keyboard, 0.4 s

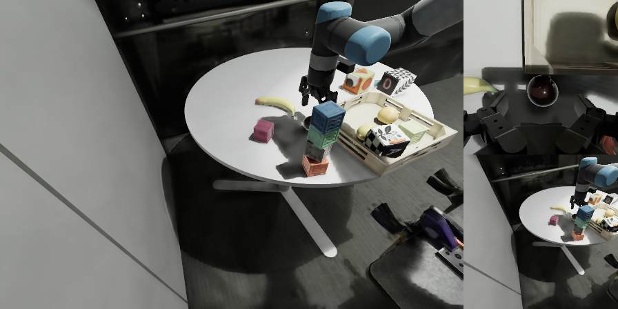R 235 456 627, 0 100 0, 42 0 -91, 85. Camera 533, -7 71 70, 100 9 0

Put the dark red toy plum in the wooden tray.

> a1 f12 s1
